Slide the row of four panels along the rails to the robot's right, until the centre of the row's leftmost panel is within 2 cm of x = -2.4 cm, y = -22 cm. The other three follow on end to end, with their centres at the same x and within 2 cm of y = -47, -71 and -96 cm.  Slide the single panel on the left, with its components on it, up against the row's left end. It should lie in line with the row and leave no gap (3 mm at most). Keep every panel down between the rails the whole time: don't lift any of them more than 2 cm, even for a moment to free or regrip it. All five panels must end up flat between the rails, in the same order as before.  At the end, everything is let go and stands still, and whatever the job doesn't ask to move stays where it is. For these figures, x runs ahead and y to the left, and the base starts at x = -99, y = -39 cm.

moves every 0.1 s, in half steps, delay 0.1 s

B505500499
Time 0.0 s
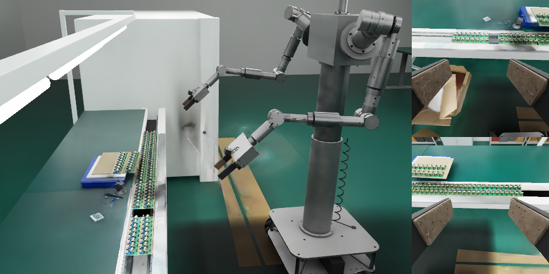C520 R467646784428569490486500599078e611605808 L511654578427568491486499599078e657607592 E500547

R497500506 L501500494 B510500500
R497500506 L499500494 B515500500
B518500500
B519500500
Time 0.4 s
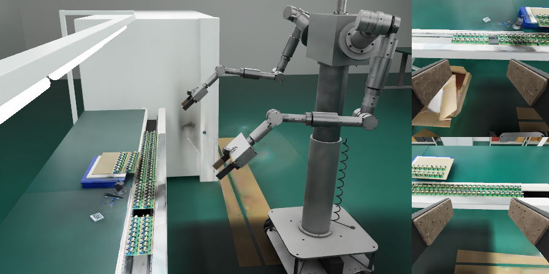C520 R464646783428569490486500599078e608605808 L508654578427568491486499599078e654607591 E500547

B519500500
B518500500
B518500500
B518500500
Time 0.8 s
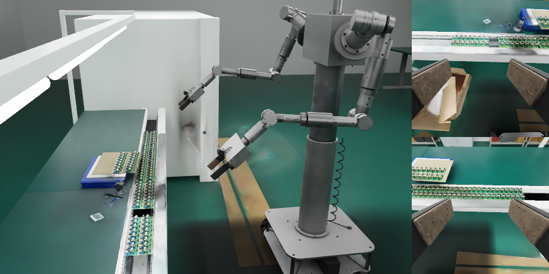C520 R460646782428569490486500599078e604605807 L504654577427568491486499599078e650607591 E500547

B518500500
B519500500
B519500500
B519500500
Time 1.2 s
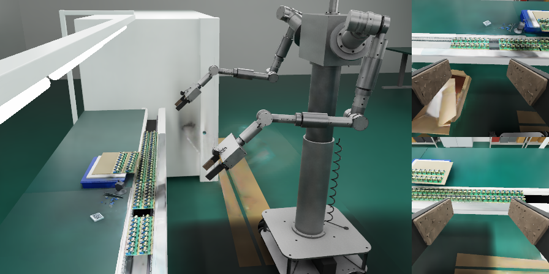C520 R455646782428569490486500599078e599605806 L499654576427568491486499599078e645607590 E500547

B519500500
B518500500
B518500500
B518500500
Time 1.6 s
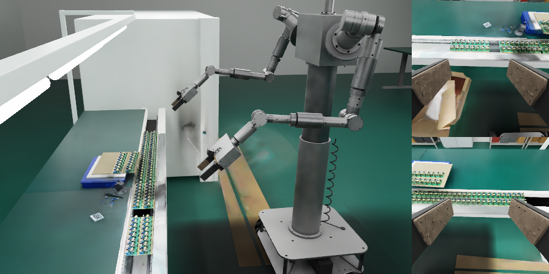C520 R449646781428569490486500599078e594605806 L493654575427568491486499599078e639607589 E500547

B518500500
B519500500
B519500500
B519500500
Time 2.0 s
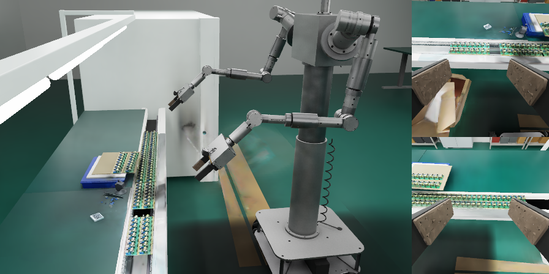C520 R444646780428569490486500599078e589605805 L488654575427568491486499599078e634607588 E500547

B518500500
B518500500
B518500500
B519500500
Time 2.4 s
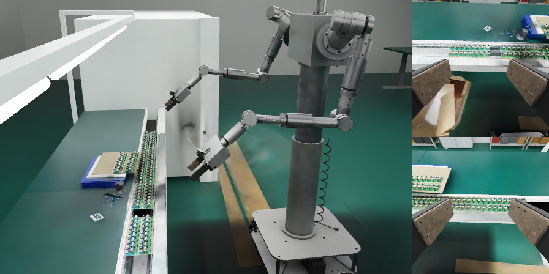C520 R440646780428569490486500599078e584605804 L484654574427568491486499599078e630607588 E500547

B519500500
B519500500
B518500500
B518500500
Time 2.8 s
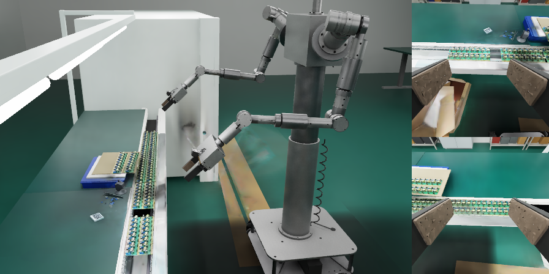C520 R434646779428569490486500599078e579605803 L478654573427568491486499599078e625607587 E500547

B518500500
B518500500
B519500500
B519500500
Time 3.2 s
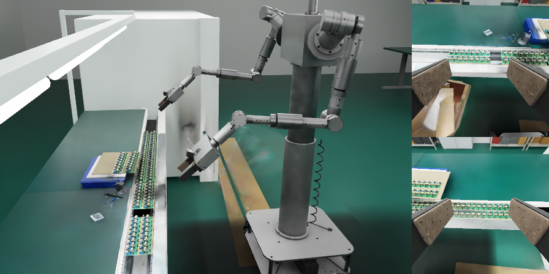C520 R430646778428569490486500599078e575605803 L474654572427568491486499599078e620607586 E500547

B519500500
B519500500
B518500500
B518500500
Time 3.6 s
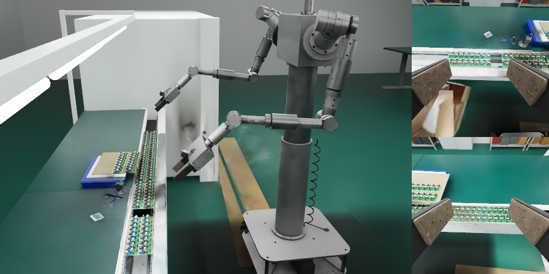C520 R425646777428569490486500599078e569605802 L469654572427568491486499599078e615607586 E500547

B518500500
B518500500
B519500500
B519500500
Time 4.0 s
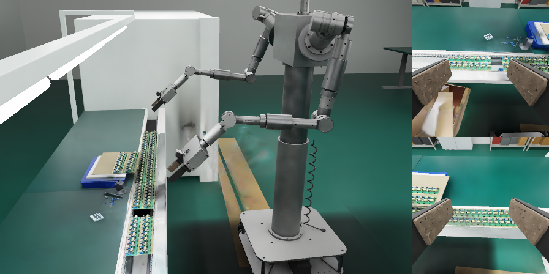C520 R420646777428569490486500599078e564605801 L464654571427568491486499599078e610607585 E500547

B519500500
B519500500
B518500500
B518500500
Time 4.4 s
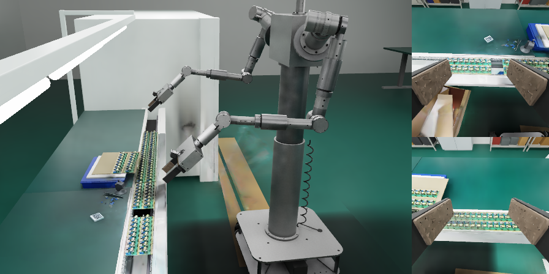C520 R415646776428569490486500599078e559605801 L459654570427568491486499599078e605607584 E500547

B518500500
B518500500
B519500500
B519500500
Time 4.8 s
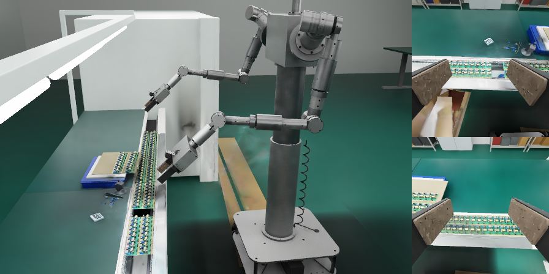C520 R410646775428569490486500599078e554605800 L454654569427568491486499599078e600607583 E500547

B519500500
B519500500
B518500500
B518500500
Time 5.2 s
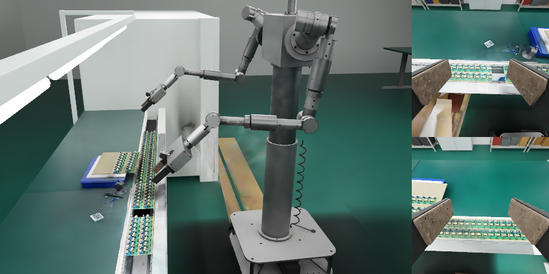C520 R405646774428569490486500599078e549605799 L449654569427568491486499599078e595607583 E500547

B518500500
B518500500
B519500500
B519500500
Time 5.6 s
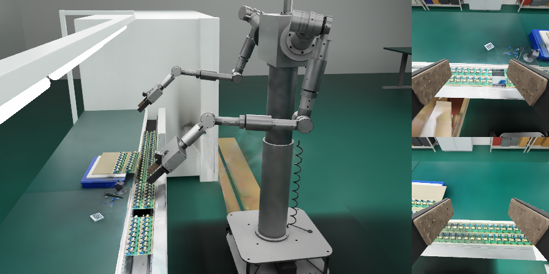C520 R401646774428569490486500599078e545605798 L445654568427568491486499599078e591607582 E500547

B519500500
B519500500
B518500500
B518500500
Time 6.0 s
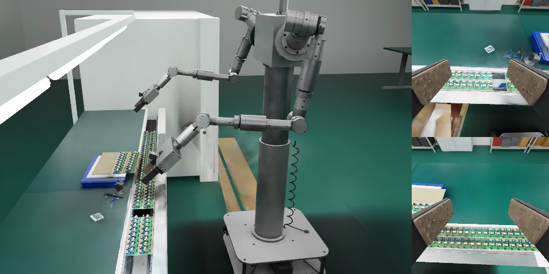C520 R395646773428569490486500599078e540605798 L439654567427568491486499599078e585607581 E500547

B518500500
B518500500
B519500500
B519500500
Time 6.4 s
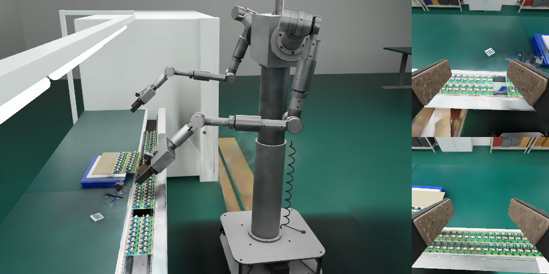C520 R390646772428569490486500599078e535605797 L434654567427568491486499599078e581607581 E500547

B519500500
B519500500
B518500500
B518500500
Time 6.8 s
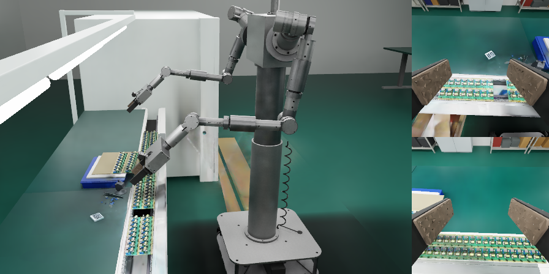C520 R386646772428569490486500599078e530605796 L430654566427568491486499599078e576607580 E500547

B518500500
B518500500
B519500500
B519500500
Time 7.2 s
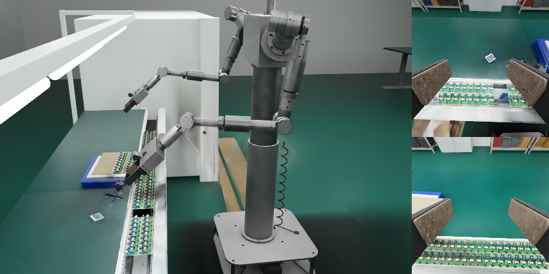C520 R381646771428569490486500599078e525605795 L425654565427568491486499599078e571607579 E500547

B519500500
B519500500
B518500500
B518500500
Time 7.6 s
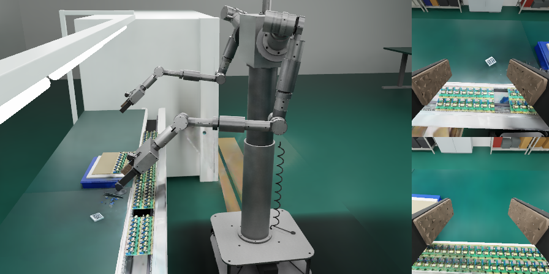C520 R376646770428569490486500599078e521605795 L420654564427568491486499599078e566607578 E500547

B513500500
B508500500
hold
hold
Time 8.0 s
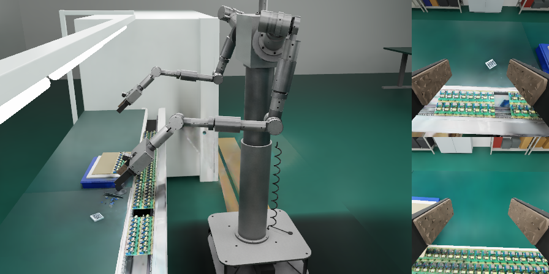C520 R373646770428569490486500599078e517605794 L417654564427568491486499599078e563607578 E500547

hold
hold
L509516481501500496460
L516530462501500494460
L526550433501502490460
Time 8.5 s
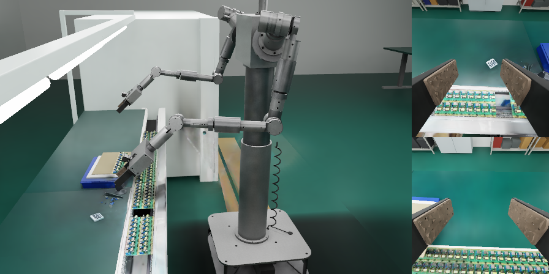C520 R373646770428569490486500599078e517605794 L417656562428569491486498599051e563606576 E500547

L535566414500502486460
L536568406500500486473
L536568408500502486495
L534568408500502486500
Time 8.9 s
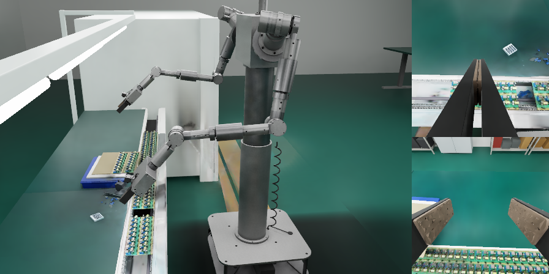C520 R373646770428569490486500599078e517605794 L425671544436576493488499599000e563603565 E500547

L534568408502500486500
L536568408502500486500
L532564408502502486500
L528554423502502488500
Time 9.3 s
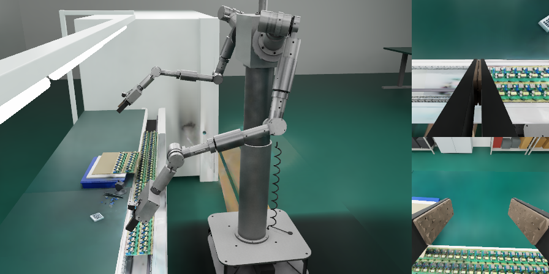C520 R373646770428569490486500599078e517605794 L433687524445583494489499599000e560599554 E500547

L519540440499500492500
L511526463
L505512482
L501504492
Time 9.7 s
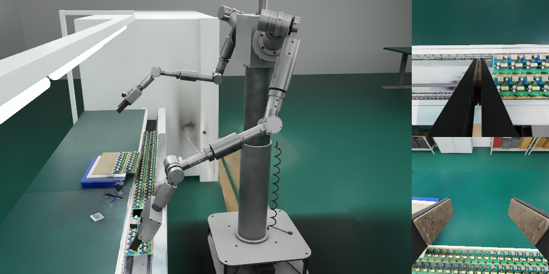C520 R373646770428569490486500599078e517605794 L437695513450586495489500599000e555596549 E500547

hold
hold
hold
L493526503
L487554504
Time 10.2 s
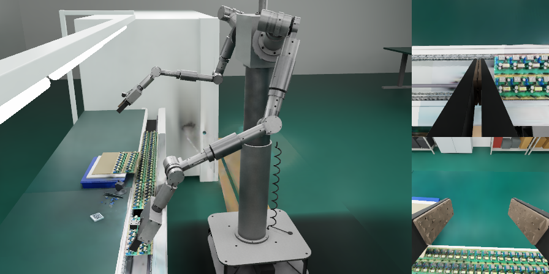C520 R373646770428569490486500599078e517605794 L437696512450586494489500599000e554596549 E500547

L491556507
L492550511
L496538514
L495524518
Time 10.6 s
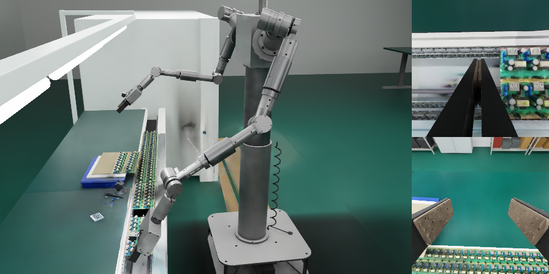C520 R373646770428569490486500599078e517605794 L436708514450586494489500599000e547596551 E500547

L496512524
L496504530
L497502532
L497500532
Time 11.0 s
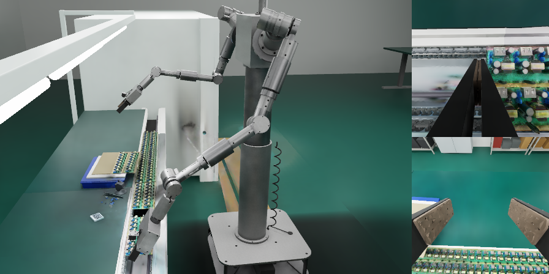C520 R373646770428569490486500599078e517605794 L434709519449586494489500599000e546597554 E500547

L498502530
L497502532
L497502532
L499502532
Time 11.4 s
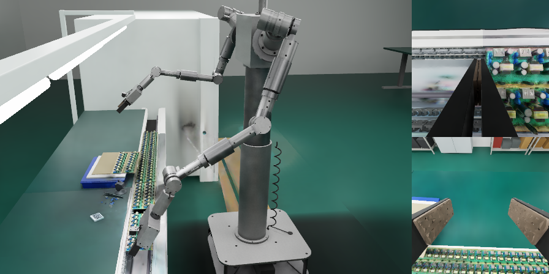C520 R373646770428569490486500599078e517605794 L434709526449586494489500599000e548599557 E500547

L499502532
L497502532
L497502532
L497500532
